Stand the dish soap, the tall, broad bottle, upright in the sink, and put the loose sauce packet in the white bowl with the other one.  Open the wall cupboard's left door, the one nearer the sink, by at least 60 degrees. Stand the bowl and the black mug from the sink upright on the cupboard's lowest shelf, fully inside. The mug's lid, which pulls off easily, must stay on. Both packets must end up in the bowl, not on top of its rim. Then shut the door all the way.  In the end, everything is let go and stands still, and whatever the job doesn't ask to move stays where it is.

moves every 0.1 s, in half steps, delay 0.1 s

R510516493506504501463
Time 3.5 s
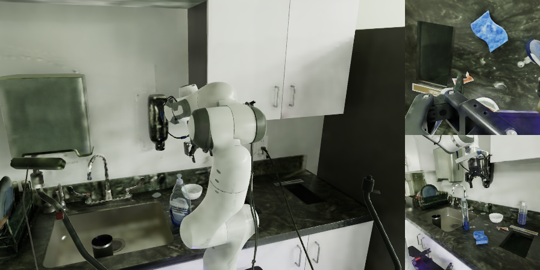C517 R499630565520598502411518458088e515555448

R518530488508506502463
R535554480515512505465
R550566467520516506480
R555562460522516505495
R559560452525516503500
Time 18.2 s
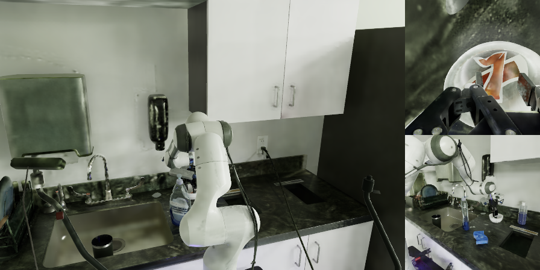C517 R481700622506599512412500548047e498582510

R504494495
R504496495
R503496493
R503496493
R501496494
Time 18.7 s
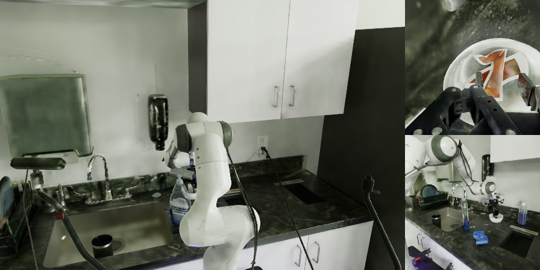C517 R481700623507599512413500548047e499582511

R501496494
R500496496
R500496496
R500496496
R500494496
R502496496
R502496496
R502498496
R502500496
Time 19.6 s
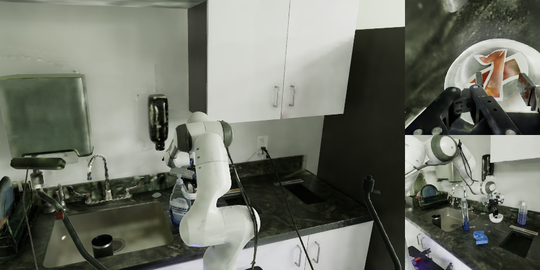C517 R481699623506599511413500548047e499582510

R502502496
R502502496
R502502496
R501502497
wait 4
R499478498
R499460498
R499430491
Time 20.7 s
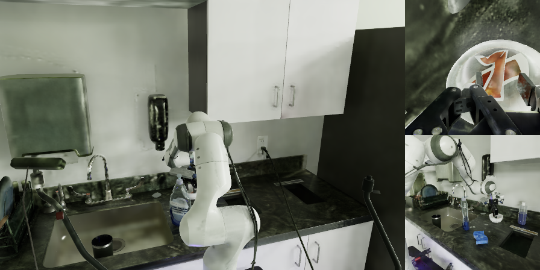C517 R481698622506599511413500549047e499581509

R500406481
R504400462500496500488
R506402446503494501488
R513414418504492500489
R519422393506490498500
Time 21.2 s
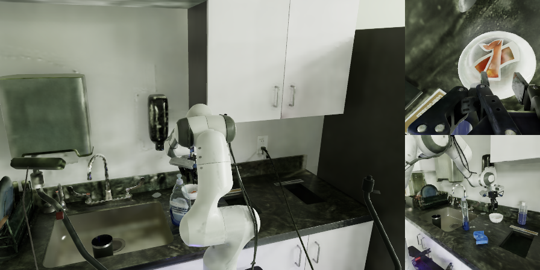C517 R483680618506599513412499548035e501572499

R524424372507488500500
R526422364510486501500
R528418360512484500500
R530416359514484500500
R538414368514486500500
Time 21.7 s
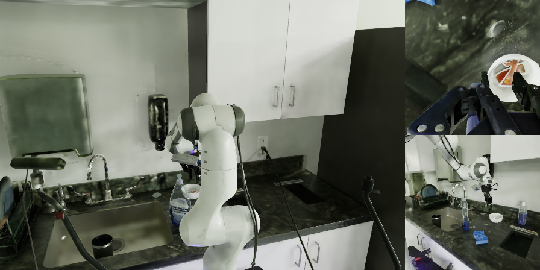C517 R488666595507598517410499543035e507560475

R545412378514486500500
R562410400513486501500
R578410418511486502500
R599408443509488503500
R613406460508488505500
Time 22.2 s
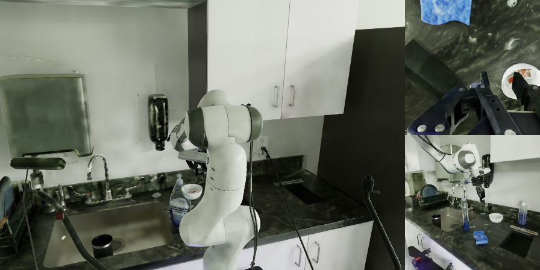C517 R499651576506597524407497536035e514556448

R620402482508488505500
R620400494508488505500
R614394507509490503500
R611386516511490502500
R605374530514492500500
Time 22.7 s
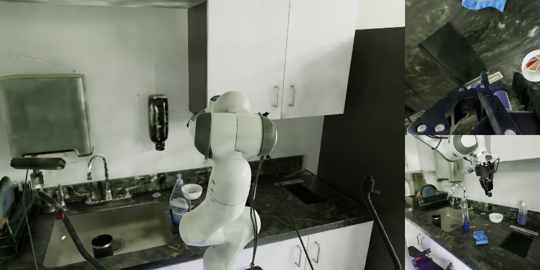C517 R520636572504596529405495531035e518557434

R602368536518492498500
R599364543520494494500
R599364543520494494500
R599364543521494491500
R600364545521494491500
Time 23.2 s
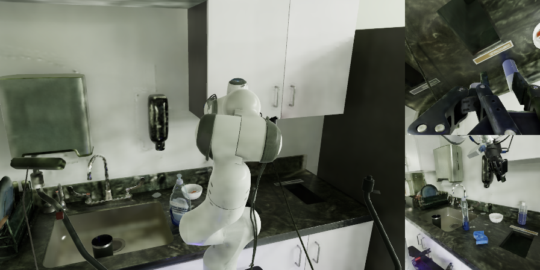C517 R539615576505591541404494527035e520558430

R602362544520494490500
R603362545520496490500
R604364547520496490500
R605366551520496490500
R604370557518496491500
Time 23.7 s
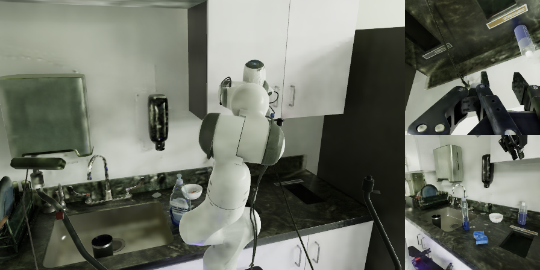C517 R557591580510584554403495524035e522559431

R601370563518494491500
R596370571519494492500
R592368576520492494500
R587372575519492492500
R581374574519494492500
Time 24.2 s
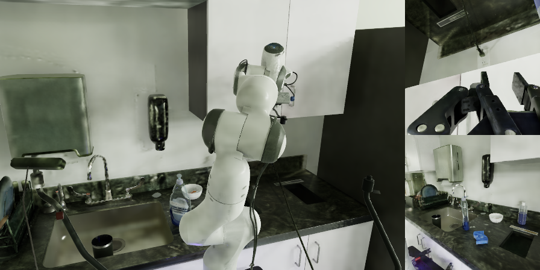C517 R578568584514574566403498522035e524558437

R563394569515494493500
R547412562513494494500
R526440555507494496500
R509458547502496496500
R498472542
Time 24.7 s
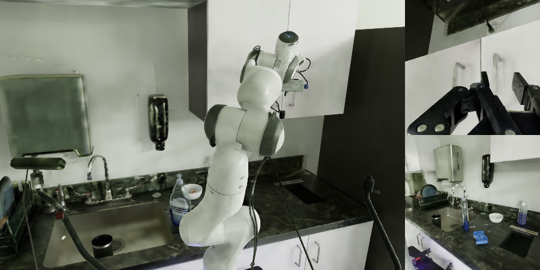C517 R588556588515569571402499522035e525557444

R492476539
R492478536
R493478533
R495478529
R500480522
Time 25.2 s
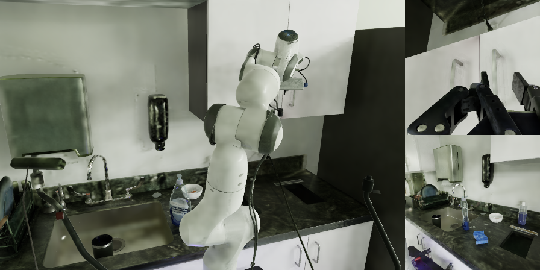C517 R587555591514570570402499520035e525556448

R501482513
R502486503
R502492496
R501498494
R501502494
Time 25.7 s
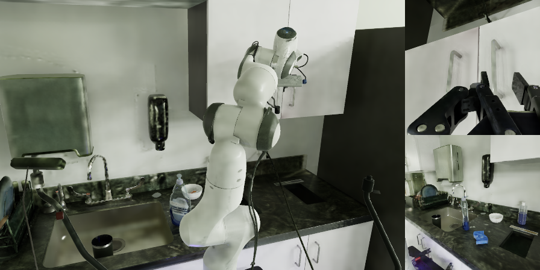C517 R588552594515569571402501520035e525556452

R498504494
R497504495
R495504496
R495504496
R495504496
R495504496
R495504496
R495502496
R495502496
R495500496
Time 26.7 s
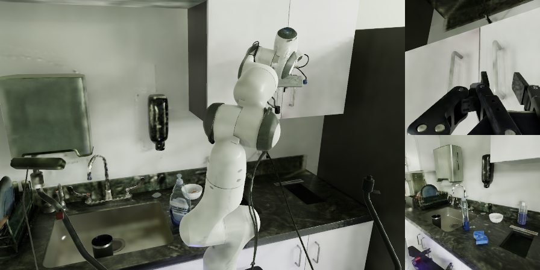C517 R588553594515569571402501520035e525556452

R495498496
R496498498
hold
hold
hold
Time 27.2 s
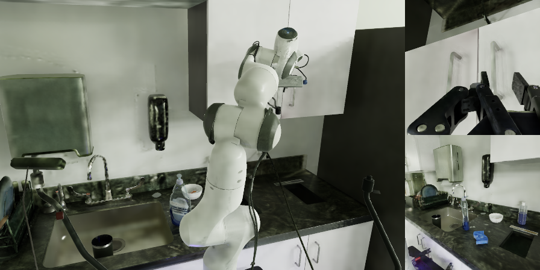C517 R587553593514569571402500520035e525556451

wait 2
R504498502
R506510513
R506520524
R510538541
R514550558
R516550561
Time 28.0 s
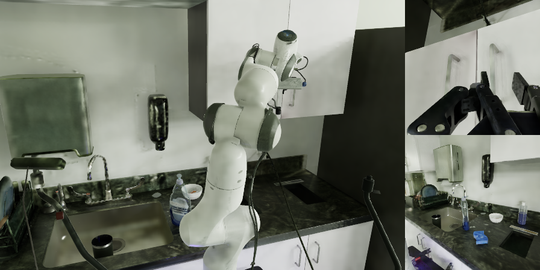C517 R587556596513569571402499519035e525556452

R521546562
R521536555
R523528550
R522524545
R521522544
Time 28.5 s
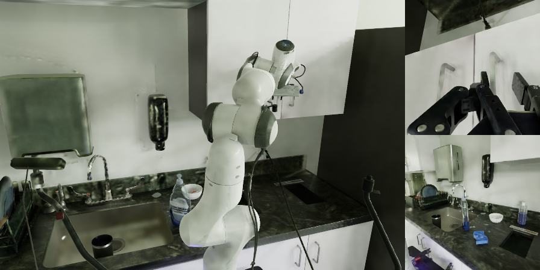C517 R587564602513569571402499519035e524556456

R520514535
R517506527
R516500521501502497465
R515496519501502497465
R514496517501500497467
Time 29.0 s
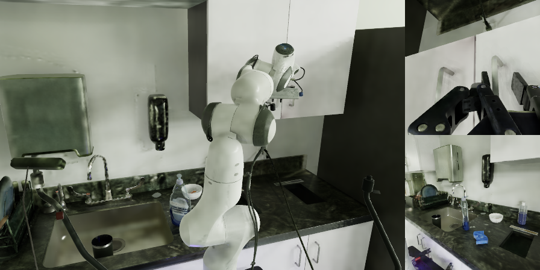C517 R588567605513569571402499519026e523556459

R514496517501500497482
R505496518501500497492
R505496518501502497492
R505496518501502497492
R505496518
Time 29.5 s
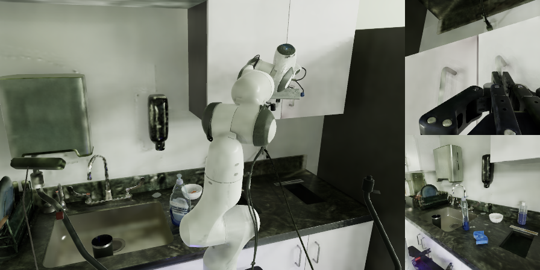C517 R589567605513569571402499519008e524556458

R505496518
R505496518
R505496518
R509496499
R512496478501504497492
R514496448501506497492
R519496419501508497492
R520496399501510497492
R519496378500510500492
R514496367500512500492
R510496365502512499492
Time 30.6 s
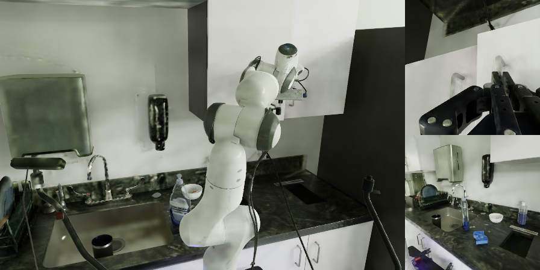C517 R591566596515569571402500521008e525556450

R503496365502512499492
R497496366502512499492
R491496368501512497492
R483496368501512497492
R476496368499512498492
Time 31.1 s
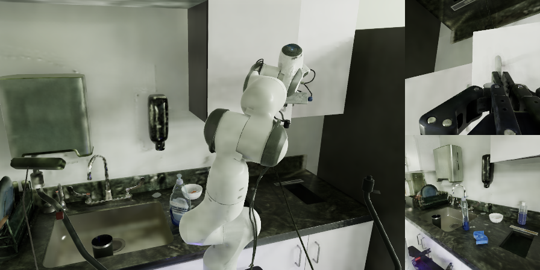C517 R591566576518568571403499526008e524559430

R472496368499512498492
R466496370499512498492
R460496371499512498492
R453496373499512498492
R447496374499514498492
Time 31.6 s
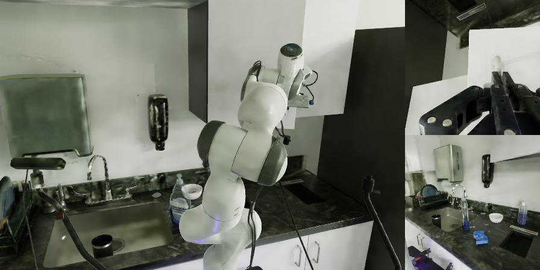C517 R588566560520569570404499529008e520564416

R441496379501514497492
R438498383501514497492
R430498385501512497492
R425498389501512497492
R422498394501512497492
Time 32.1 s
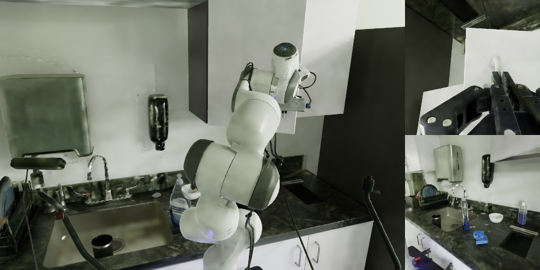C517 R580566543523569568406499534008e513572402

R415498398501512497492
R411498403502514496492
R410498408502514496492
R404498414502514496492
R400498419502512496492
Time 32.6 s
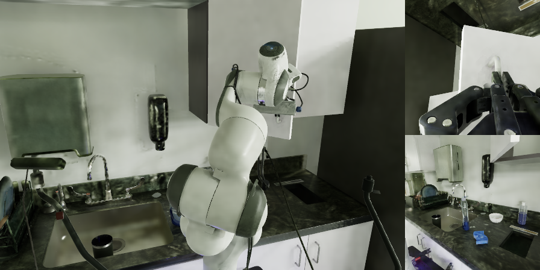C517 R568566525527570566408499539008e503583391

R399498425503512498493
R396498432503512498493
R392498436505510497493
R391498442505510497493
R387498447506510498493
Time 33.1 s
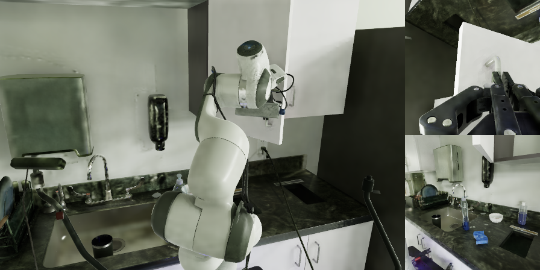C517 R555566514531570564410501543008e497592384

R383500452507510500492
R383500459507510500492
R387500466507508500492
R397500476507508500492
R409500485506506501492
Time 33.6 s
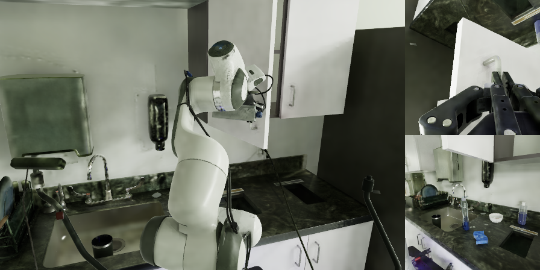C517 R539566505535570562412502548008e492602380

R424500492506506501492
R437500498506504501492
R452500503504504502492
R456500505505504504492
R457500507505504504492
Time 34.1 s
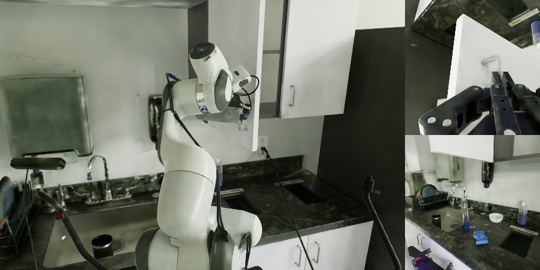C517 R530566501537569562413502549008e489606379

R457500507505504504492
R454500506504504502492
R452500507e494504499
R451500505e496504500
R458500508
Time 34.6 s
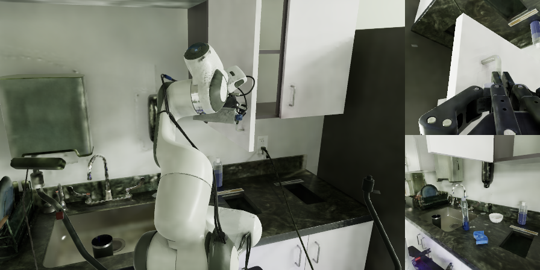C517 R527566500538569562414502550008e489607379

R463500510
R469500511
R470500512503500505515
R472500511503500505515
R472500511503500505515
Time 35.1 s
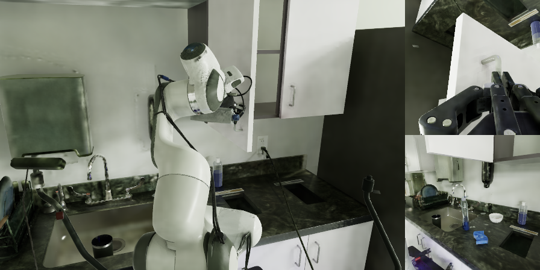C517 R525566500538569562414502551013e488608379

R479500509502502503505
R487500506
R489500505
R491500504
R491500504
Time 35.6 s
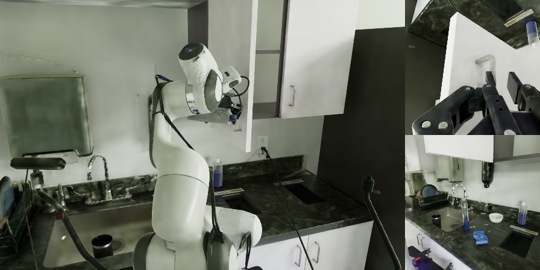C517 R523566501537569563413501550023e488608379

R493500504
R493500504
R493500504
R493500504
R493500504
R493500504
R493500504
R493500504
R493500504
R493500504
R493500504
R487490494
R481480486
R476468475
R473458465
R468450454
R465446449498502501500
